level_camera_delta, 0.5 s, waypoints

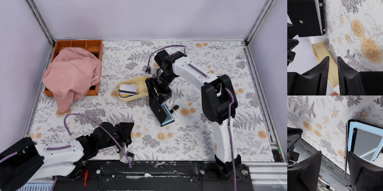R 36 877 464, -47 85 -21, 79 52 33, 46. L -70 910 360, 77 51 38, -45 86 -24, 15. Camera 964, -1 87 50, 100 2 0

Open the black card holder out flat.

R440521476509505477498 L500500500500500500499
